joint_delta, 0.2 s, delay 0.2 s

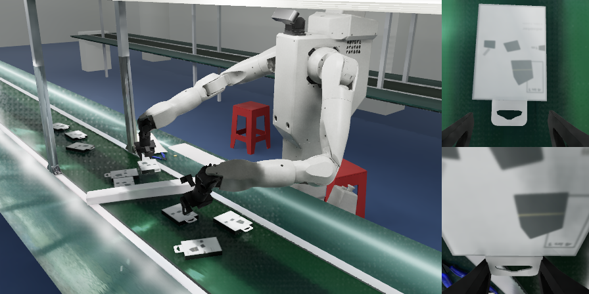R joints -59 -40 76 53 24 -17 75, 696 -418 45, -3 -24 -97, 100 -1 -3, 43. L joints 20 26 -14 -77 -28 24 78, 640 228 62, 16 -51 -85, -94 -33 1, 69. Camera 1061 1696 879, -33 -88 -34, -94 35 0

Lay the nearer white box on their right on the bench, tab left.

R472470495544504485533497 L507508502476500518515501
